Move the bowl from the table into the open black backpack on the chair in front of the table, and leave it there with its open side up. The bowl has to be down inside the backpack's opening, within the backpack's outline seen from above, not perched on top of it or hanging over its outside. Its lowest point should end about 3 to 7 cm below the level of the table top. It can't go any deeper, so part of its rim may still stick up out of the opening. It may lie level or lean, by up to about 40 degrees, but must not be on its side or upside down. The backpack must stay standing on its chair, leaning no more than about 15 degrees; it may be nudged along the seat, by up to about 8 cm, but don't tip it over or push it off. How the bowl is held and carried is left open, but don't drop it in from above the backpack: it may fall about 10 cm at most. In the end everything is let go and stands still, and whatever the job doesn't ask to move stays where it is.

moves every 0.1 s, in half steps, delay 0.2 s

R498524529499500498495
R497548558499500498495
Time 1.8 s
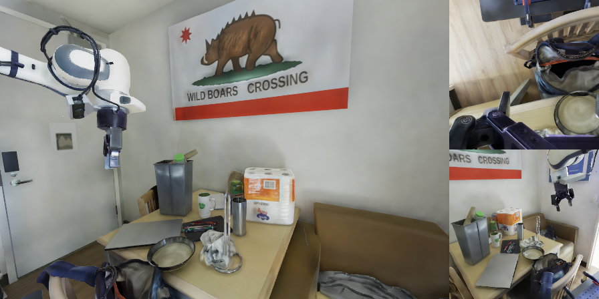C507 R416533371503597477436520574089e337467298

R496582597498500493491
R493606625496500493495
R492620638494500492491
R494624643493500489495
R501622640491500487492
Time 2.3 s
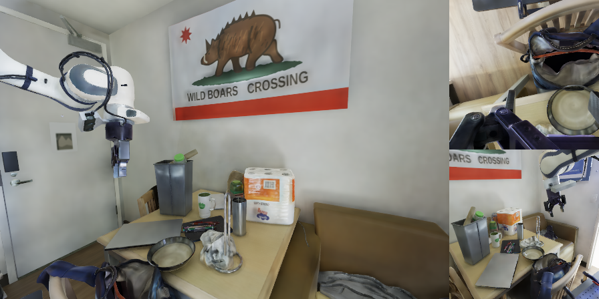C507 R415544384507597476436523573078e341466305

R506618640491500487495
R508616640491500487491
R509618643494500486495
R511622643492500485492
R511626643492500485495
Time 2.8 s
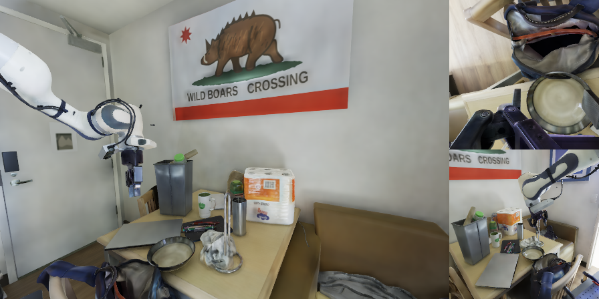C507 R413568408514595471436531571066e356468324

R511632641492502485490
R514636640493502483495
R517640631493500483491
R519642623493500483500
R525634602495500484500
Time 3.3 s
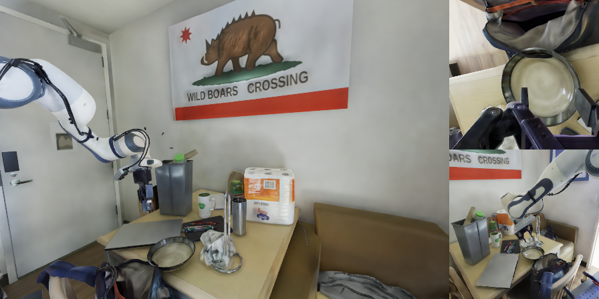C507 R414592430524591466438541567053e370479348

R529624584495502484500
R531604562496502486500
R532586545497502489500
R531568528500502492500
R531556516502502494500
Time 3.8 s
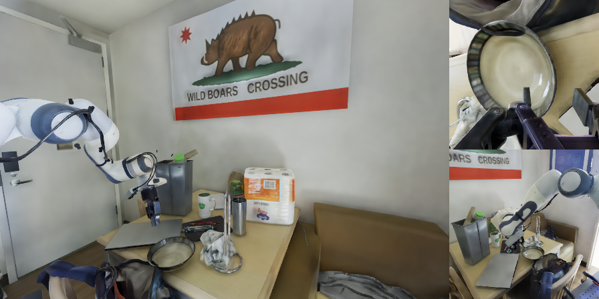C507 R416616444531587462441549564049e377497367

R524532511
R516514509
R510502509
R507498511
R508498509
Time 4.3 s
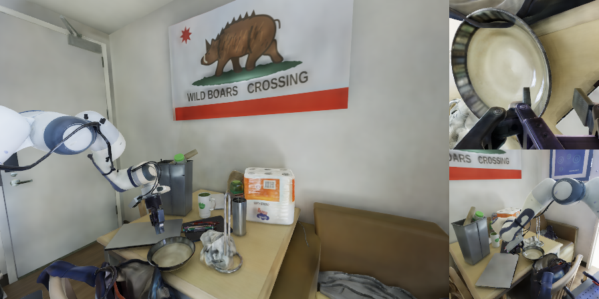C507 R419625445531587461442550564049e379504371

R506498508
R506500506
R503502505
R503502503
hold
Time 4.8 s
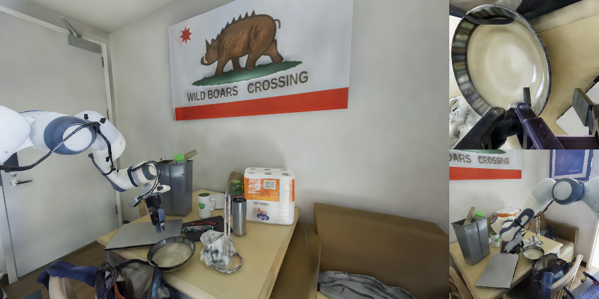C507 R420625446533587462443550565049e379504372

hold
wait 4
R504518493500500500492
R510534488500500500492
R515552479500500500485
R519564472500500500492
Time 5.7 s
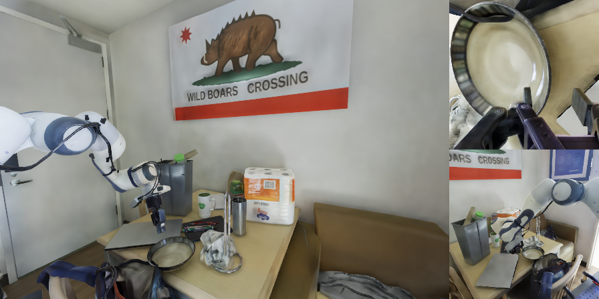C507 R420626446533587462443550565045e379505372

R518562470499500502492
R516556469
R509534478499500502467
R503516484499502502469
R499502489501502502471
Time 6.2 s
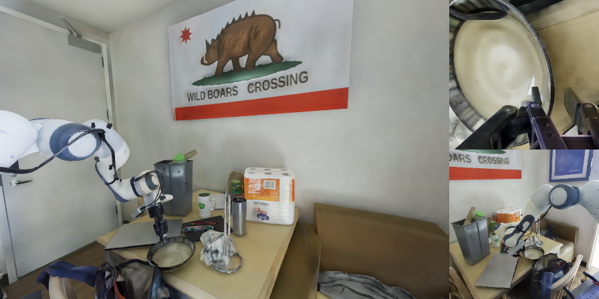C507 R424637443534586462443551564030e380509374

R498496493502500501482
R498496493502500501492
R496496493501500502495
R496496493501500502495
R496496493501500502495
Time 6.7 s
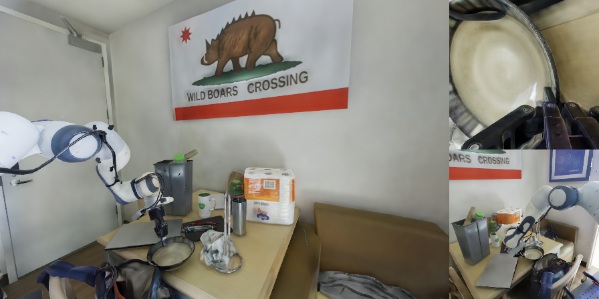C507 R425638442534586462443551564005e381510374

R496496493
R495496494
R495496494
R495498494
R497472495
R497448495
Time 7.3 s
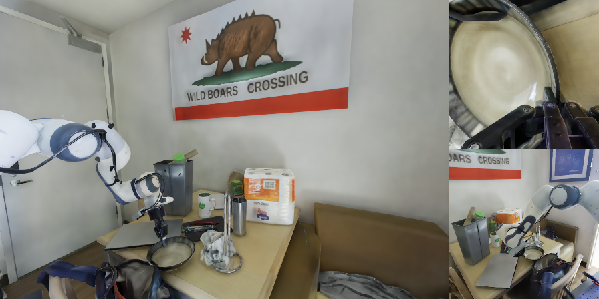C507 R425638442533587463442550565005e381508373

R494414492
R494384486
R487374473
R482374463
R483408466
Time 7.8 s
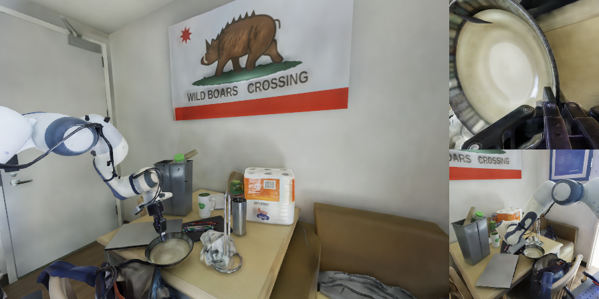C507 R424630442533587464443549566005e381504370

R490440472495498503495
R495468482495498503495
R500482487494500505495
R500484494494500505495
R502482501
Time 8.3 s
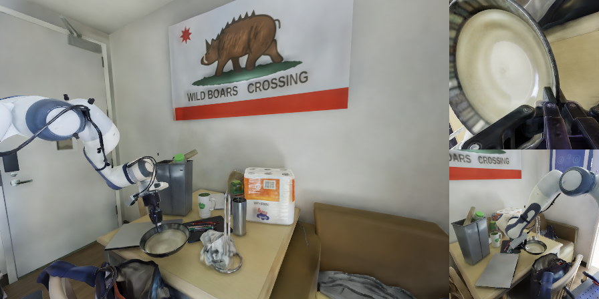C507 R421619438534587464444550566005e377494365

R501482502
R503482505
R503488505
R503494505
hold
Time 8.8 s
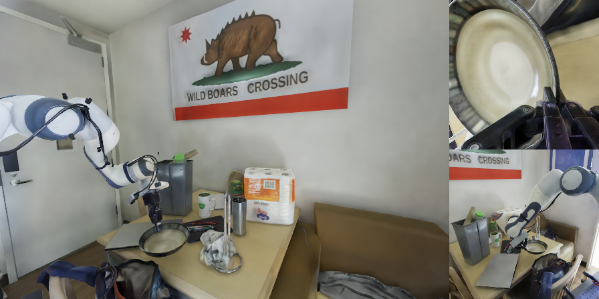C507 R421617437532587462443550565005e377494364

hold
R498504501
R498504501
R499504502
R499504502
R502504501
R502504501
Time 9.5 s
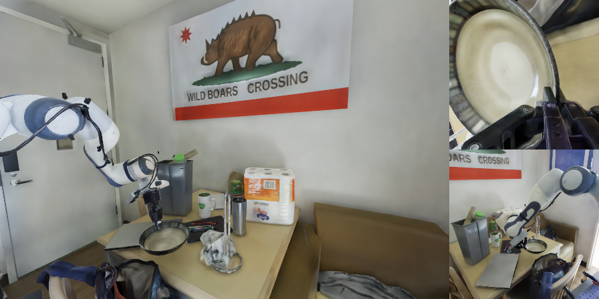C507 R421616437532587462443550565005e377494364

R502504501
R502504501
R504502501
hold
hold
hold
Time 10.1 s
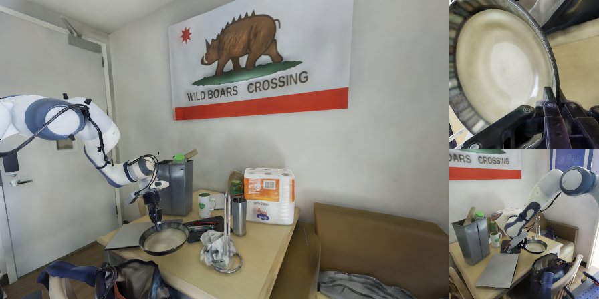C507 R421616437532587462443550565005e377494364

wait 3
R493494489504510499495
R486488477508520500495
R479480464514534502495
R479474454516542503495
R483470445520548502495
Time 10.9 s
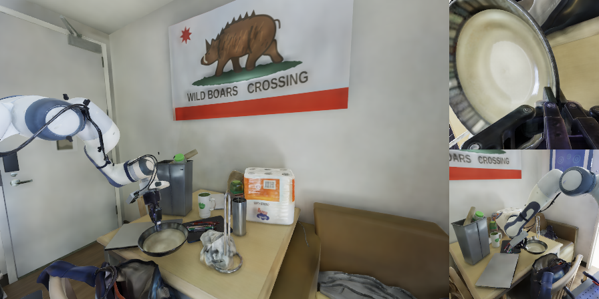C507 R420617437529588461448548570005e377493363

R489472440522550503495
R493478439522550503495
R495484440522550503495
R497492441522552503495
R499498441523552501495
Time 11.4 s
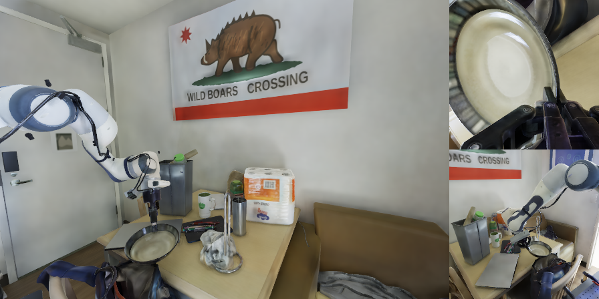C507 R419613430517591463469540586005e377489358

R502504440523552501495
R503508440523552501495
R504518439524552503495
R505526437524552503495
R503544434520548502495
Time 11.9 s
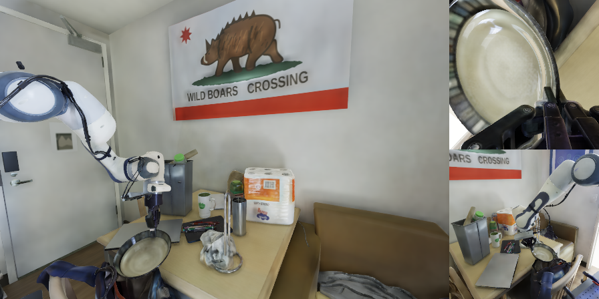C507 R420615422504596471497529596005e379484352

R501558435519544499495
R496556444515536500495
R490558457511524499495
R488554471509516499495
R489552482506510500495
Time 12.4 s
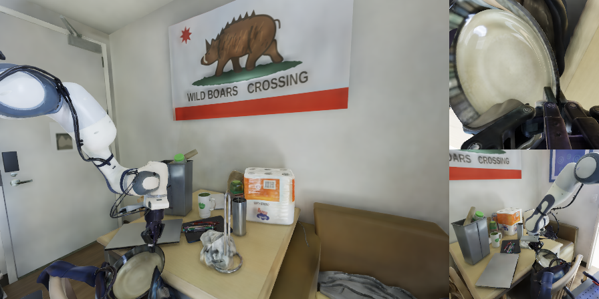C507 R423625413496598481522520596005e381483348

R490548486504506499495
R493532489504506499495
R496528493504504499495
R498522493505504497495
R498520493
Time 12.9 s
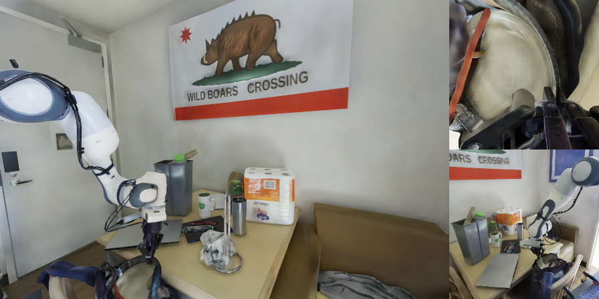C507 R421634410495598482526519595005e384485350

R496520493
R496522493
R496522493
R496520493
R498514493
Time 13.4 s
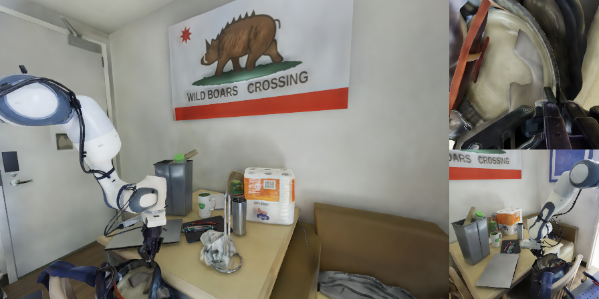C507 R421638409494598483526518595005e385487351

R497508495
R497502495
R499500496
R499500496
R499500496
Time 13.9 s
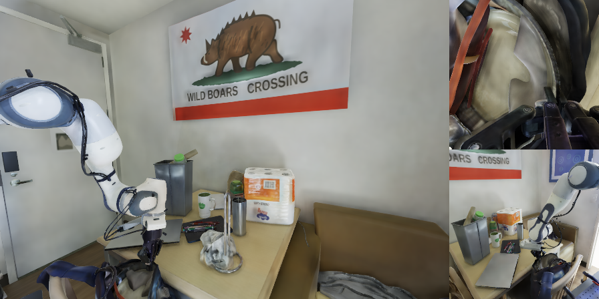C507 R421640409494598483526518595005e386488352

R497500495
R495498494
R497496495
R499494498
R499494498
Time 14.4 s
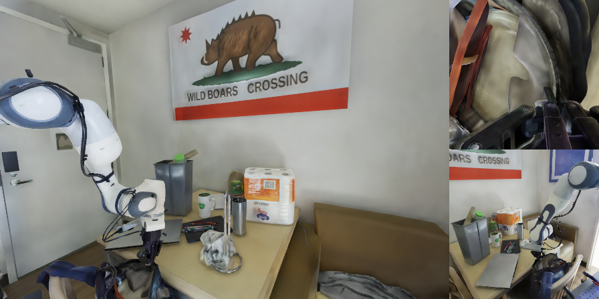C507 R421641409496599484527517595005e386488352

R501492498
R501494498
R498494499
R498498499
hold
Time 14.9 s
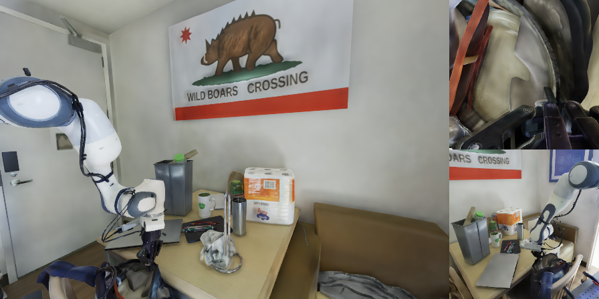C507 R421640409496599484528516595005e386488352

hold
hold
hold
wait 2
R500502500499500502525
R500502500499500502525
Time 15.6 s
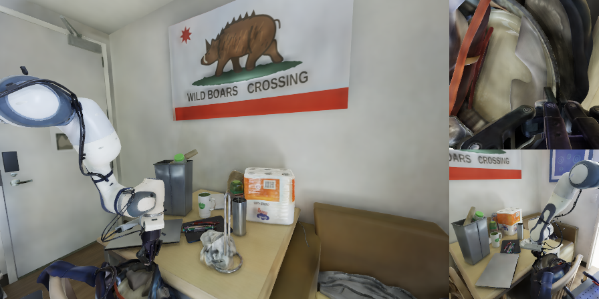C507 R421640408496599485528516595005e386487351

R500502500498500501523
R500502500498500501514
R498504499
R498504499
R500504500
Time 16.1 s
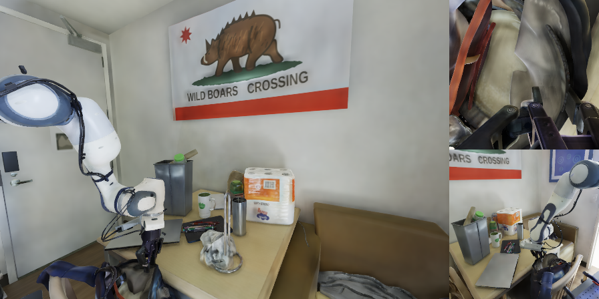C507 R421640409496599485528516595030e386487351

R500504500
R499506502
R499506502
R499506502
R499506502
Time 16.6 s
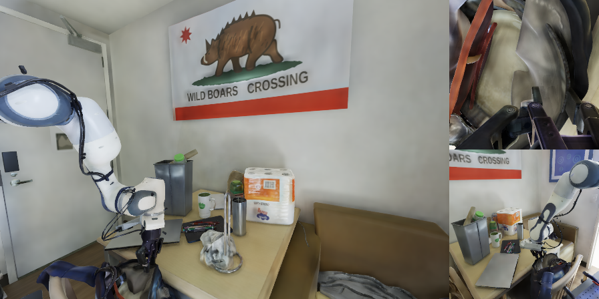C507 R421640408495599484528517595030e385487351

R499486504500500500504
R500466508
R502426513500500500529
R502390520502500501526
R502366520502500499540
R502358520504498499540
R500382513504498499532
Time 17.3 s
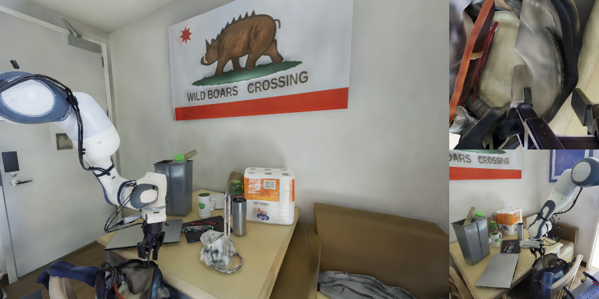C507 R422632411495598482528518594052e383485349

R498408508504498501523
R496446501504498501513
R496474499
R496490499
R496496499
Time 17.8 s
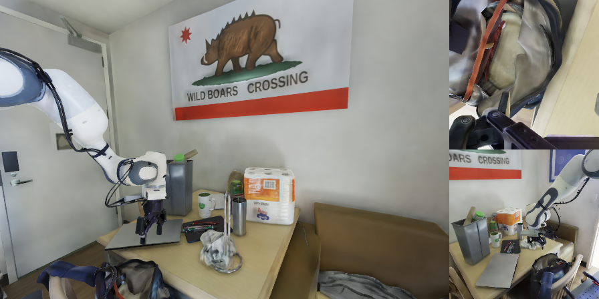C507 R423614413496598483528518594089e377478342

R496496499
R496496499
R496496499
R499496498
R499496498
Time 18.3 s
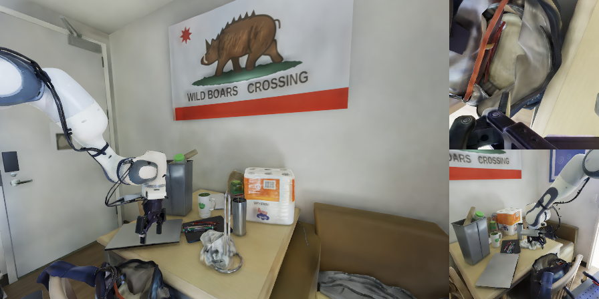C507 R422614413496598483527517595089e376478342

R501496498
hold
hold
hold
hold
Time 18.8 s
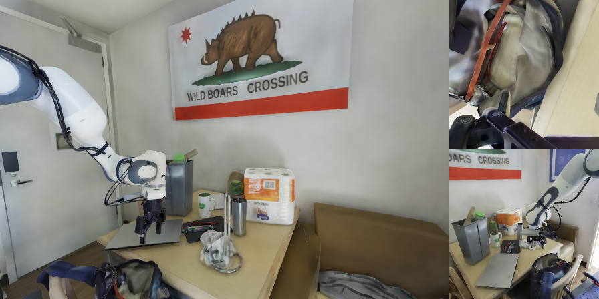C507 R422613413495599484527517595089e376477342

hold
hold
hold
hold
hold
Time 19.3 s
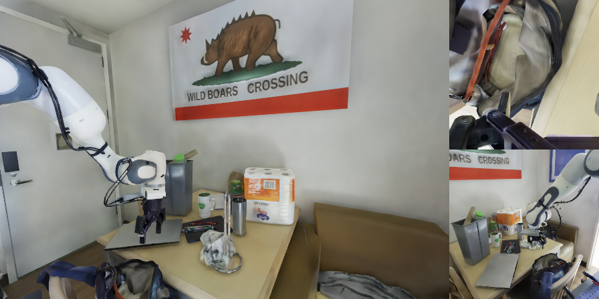C507 R422613413496599484527516595089e376477341

hold
hold
hold
hold
hold
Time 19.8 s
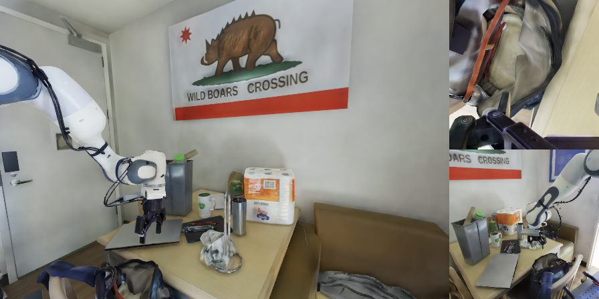C507 R422613413496599484527516595089e376477341

hold
hold
hold
hold
hold
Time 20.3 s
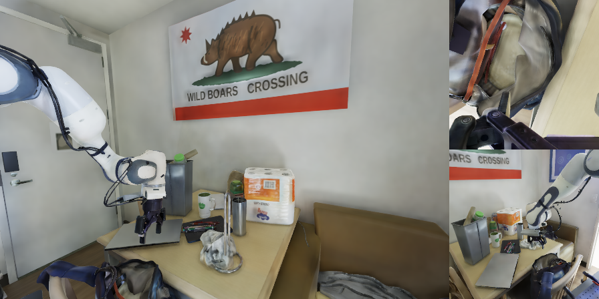C507 R422613413496599484527516595089e376477341

done
